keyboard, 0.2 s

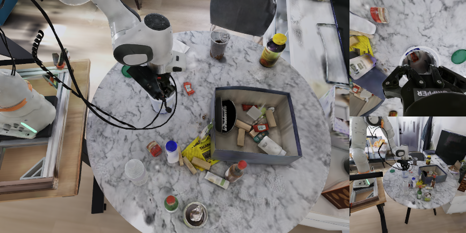R -49 763 500, -1 100 -1, -67 0 74, 50. Camera 880, 0 89 45, 100 0 0

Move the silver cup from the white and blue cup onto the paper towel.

> a7 r1 w5 x1
